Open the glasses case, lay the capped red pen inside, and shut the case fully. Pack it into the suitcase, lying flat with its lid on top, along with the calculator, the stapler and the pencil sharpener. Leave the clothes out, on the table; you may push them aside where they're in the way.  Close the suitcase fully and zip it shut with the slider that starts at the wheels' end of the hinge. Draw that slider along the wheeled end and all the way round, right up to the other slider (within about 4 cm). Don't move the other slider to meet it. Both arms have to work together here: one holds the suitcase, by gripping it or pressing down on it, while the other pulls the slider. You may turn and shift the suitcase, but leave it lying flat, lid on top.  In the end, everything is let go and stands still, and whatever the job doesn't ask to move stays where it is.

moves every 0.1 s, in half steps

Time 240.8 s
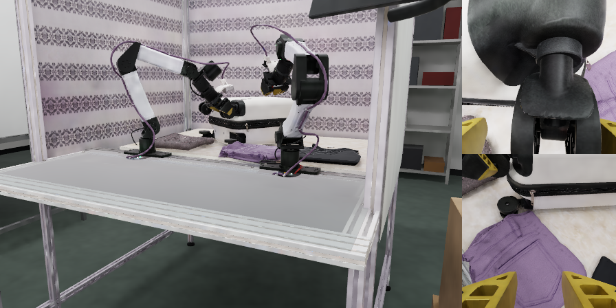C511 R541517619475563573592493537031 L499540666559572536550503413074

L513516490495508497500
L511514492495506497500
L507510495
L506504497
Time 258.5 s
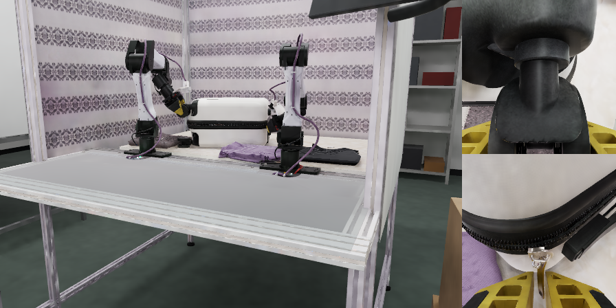C511 R545558661444552564576501565006 L451541678559581492486501401043

R526496546506468487495 L473496482496508515490
R517496540510464484495 L473496482496508515490
R511496533513464482495 L473496482496508515490
R511496529515464481495 L473496482496510515490
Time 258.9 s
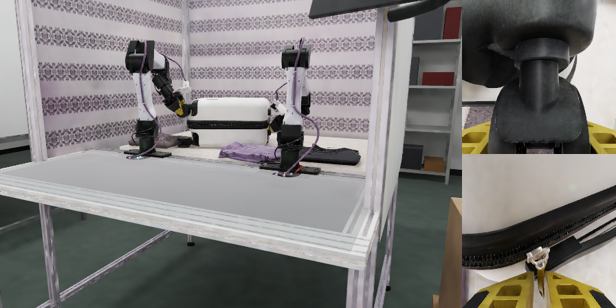C511 R549558671437552557561488578006 L451541678559581492486501401043

R511496529517466481495 L473496482496508515490
R511496529517466481495 L473496482496508515490
R512494537522468476495 L473496482496510515490
R514494546526470473495 L474498480496510515490
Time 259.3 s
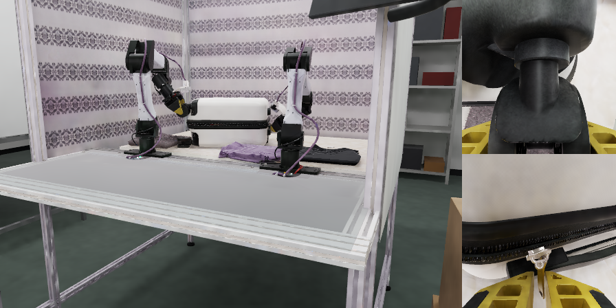C511 R549558676431551551544473586006 L450541678558581493486501401043

R514494550524468476495 L474498480496510515490
R514494550519466479495 L474498480498510514490
R513496555512466486495 L476498480496510515490
R512496551505468491495 L476498480496510515490
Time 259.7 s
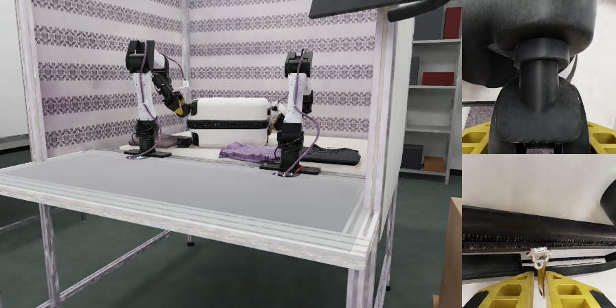C511 R551558686427551545525458587006 L450541678558581493486501401043

R512498549497476494495 L476498480496510515490
R513498555497484496495 L476498480498510514490
R516498558497494496495 L476498478498512514490
R516500562 L478500477498512512490
